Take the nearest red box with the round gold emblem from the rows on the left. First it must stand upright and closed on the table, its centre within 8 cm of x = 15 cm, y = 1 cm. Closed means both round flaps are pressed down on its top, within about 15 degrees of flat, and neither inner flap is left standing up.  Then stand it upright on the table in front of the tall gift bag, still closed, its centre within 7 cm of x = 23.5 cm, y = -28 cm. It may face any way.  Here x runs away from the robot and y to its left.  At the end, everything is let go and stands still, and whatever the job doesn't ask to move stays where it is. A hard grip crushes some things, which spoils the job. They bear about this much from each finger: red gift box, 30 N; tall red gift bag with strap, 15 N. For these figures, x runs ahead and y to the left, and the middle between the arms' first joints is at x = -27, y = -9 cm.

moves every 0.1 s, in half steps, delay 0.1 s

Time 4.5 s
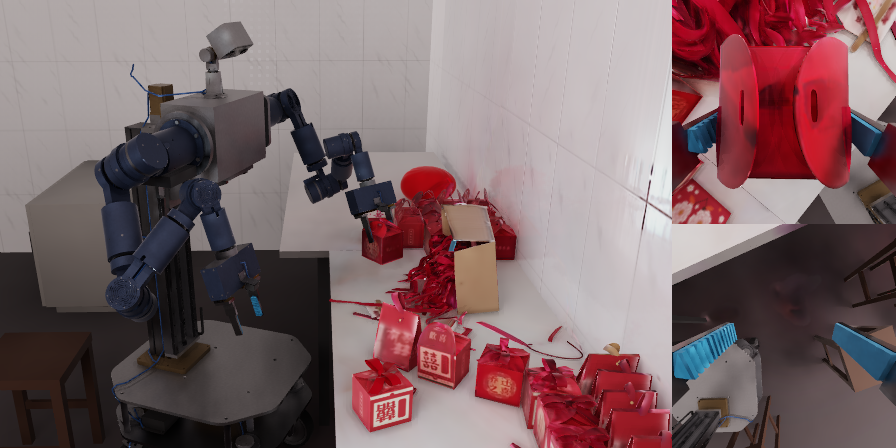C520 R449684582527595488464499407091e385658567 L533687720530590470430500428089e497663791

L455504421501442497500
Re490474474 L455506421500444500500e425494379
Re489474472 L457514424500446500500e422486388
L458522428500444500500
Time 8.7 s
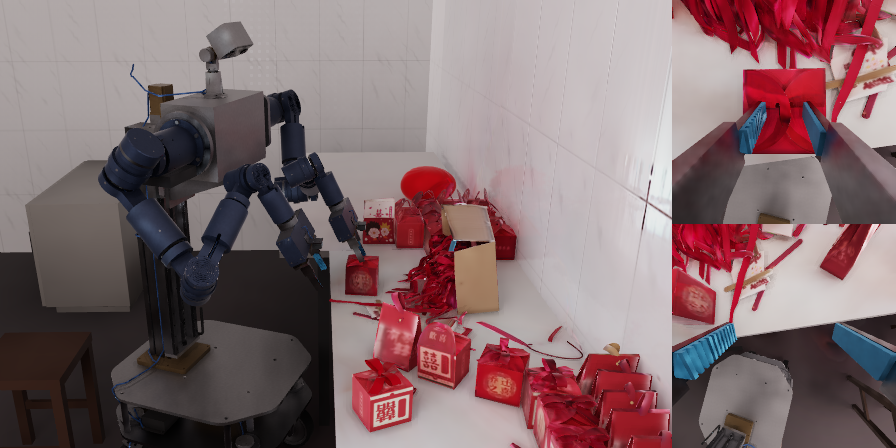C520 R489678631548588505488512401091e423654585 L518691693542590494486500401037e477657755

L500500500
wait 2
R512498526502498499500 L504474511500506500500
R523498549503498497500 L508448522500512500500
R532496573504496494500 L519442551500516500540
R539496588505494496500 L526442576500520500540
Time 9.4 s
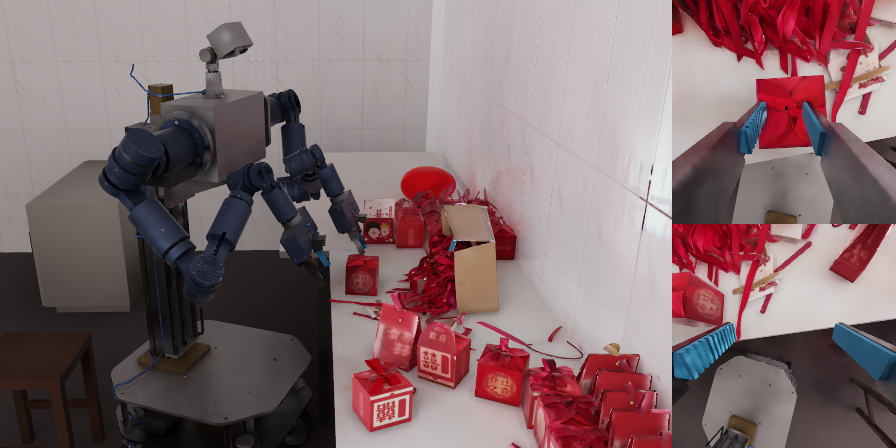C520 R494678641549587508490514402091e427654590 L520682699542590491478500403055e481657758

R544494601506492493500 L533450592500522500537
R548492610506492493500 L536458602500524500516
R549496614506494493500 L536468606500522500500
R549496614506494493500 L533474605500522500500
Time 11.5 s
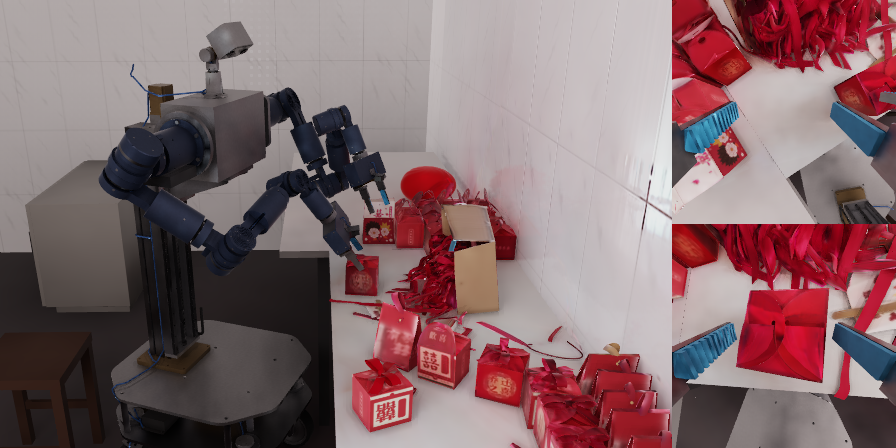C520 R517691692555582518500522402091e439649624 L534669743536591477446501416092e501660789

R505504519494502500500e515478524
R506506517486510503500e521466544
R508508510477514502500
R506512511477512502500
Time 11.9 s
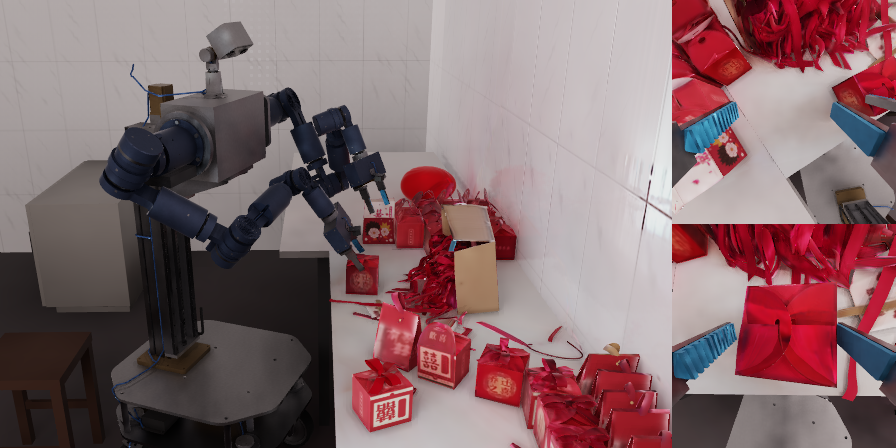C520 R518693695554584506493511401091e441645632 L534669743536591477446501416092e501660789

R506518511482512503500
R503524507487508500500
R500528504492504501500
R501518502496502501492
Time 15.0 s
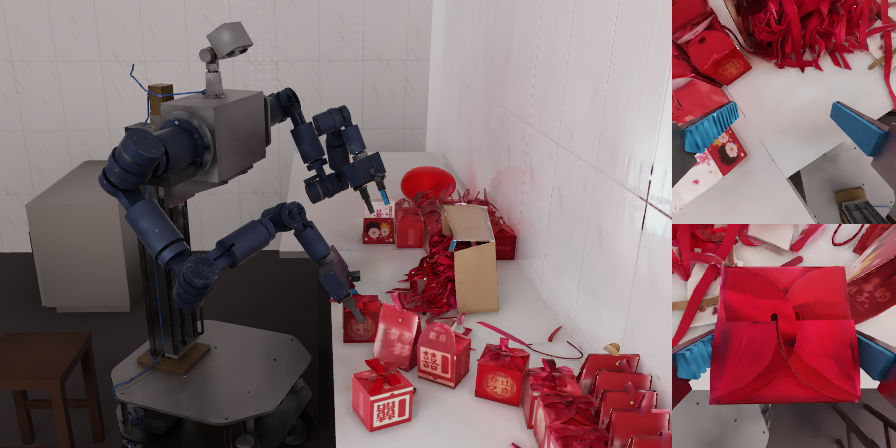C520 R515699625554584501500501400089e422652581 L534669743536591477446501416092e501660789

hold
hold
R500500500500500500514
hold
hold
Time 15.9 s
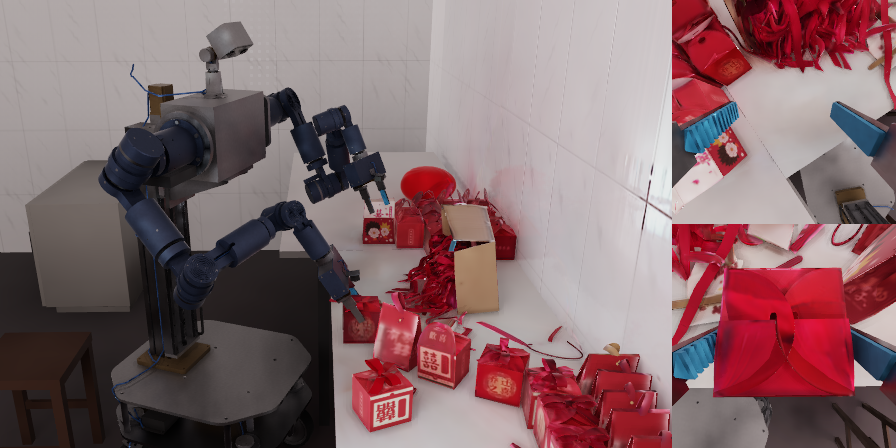C520 R514697624553585500501500400092e423651581 L534669743536591477446501416092e501660789

R477426500
R474434499
R474446499
R485472499
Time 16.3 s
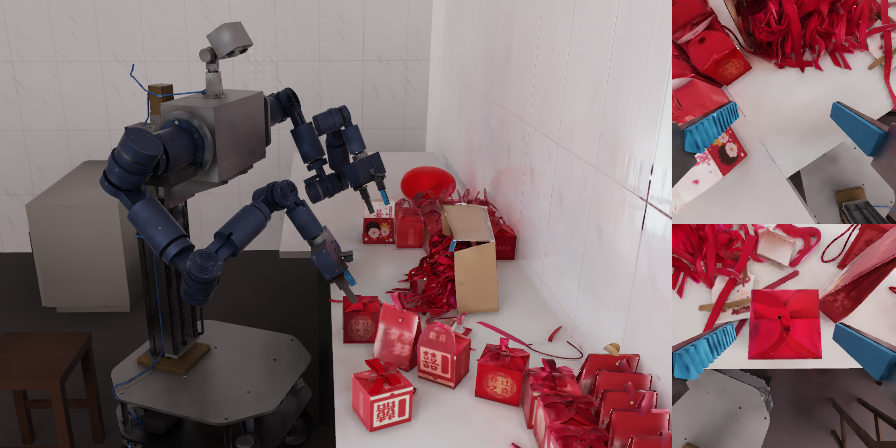C520 R509684625553585501501500400092e425649580 L534669743536591477446501416092e501660789

R497494499
hold
hold
hold
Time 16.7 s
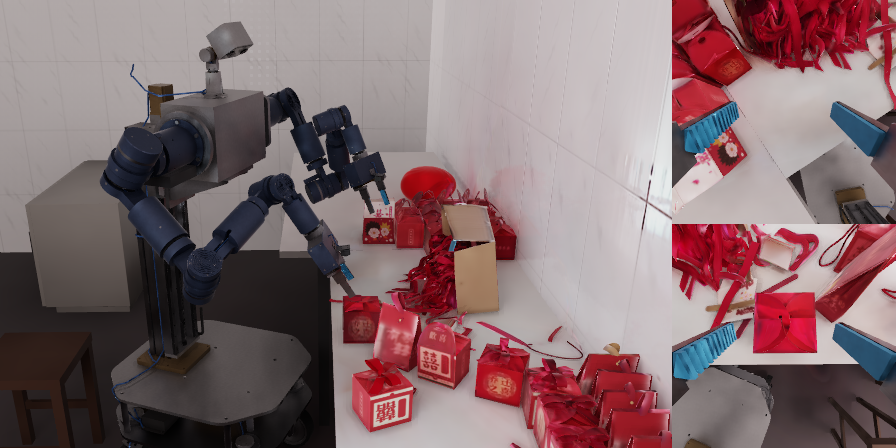C520 R508681625554584501501501400092e425648579 L534669743536591477446501416092e501660789

hold
hold
hold
hold
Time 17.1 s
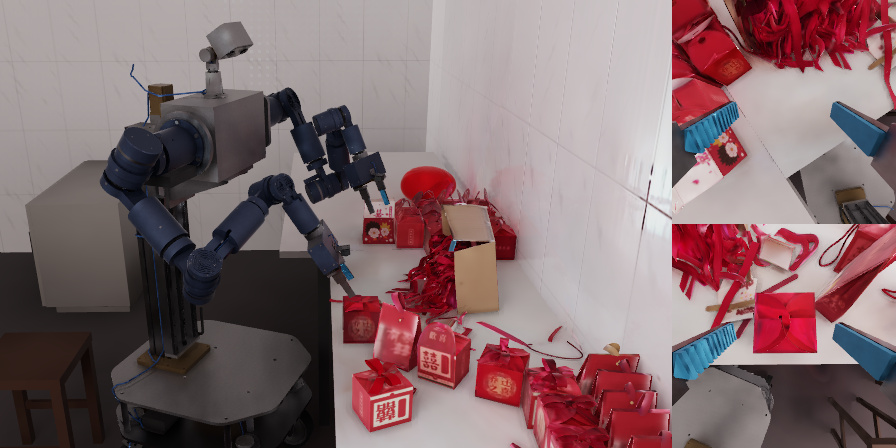C520 R508681625554584501501501400092e425648579 L534669743536591477446501416092e501660789

hold
hold
hold
hold
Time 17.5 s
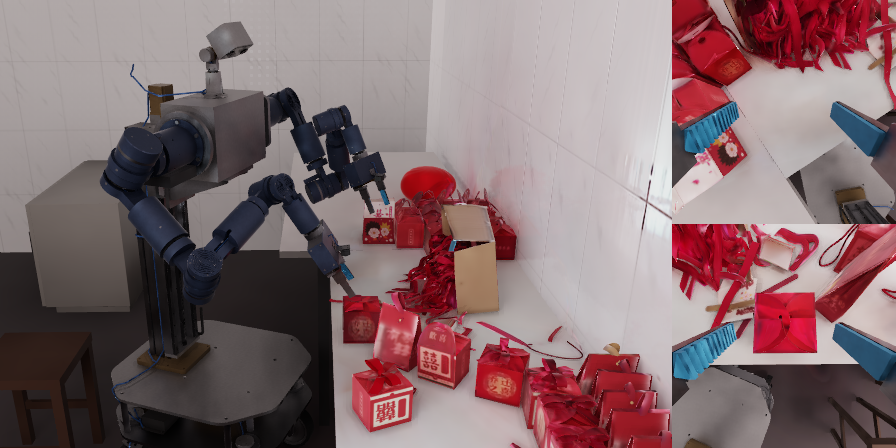C520 R508681625554584501501501400092e425648579 L534669743536591477446501416092e501660789

hold
hold
hold
hold
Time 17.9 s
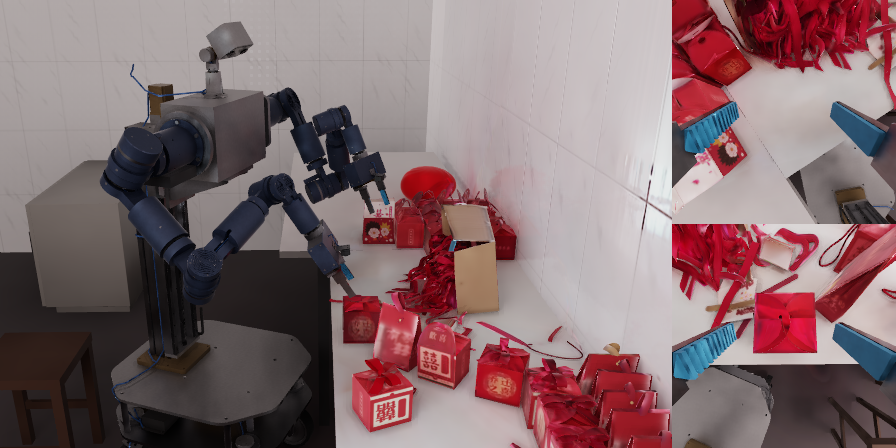C520 R508681625554584501501501400092e425648579 L534669743536591477446501416092e501660789

done
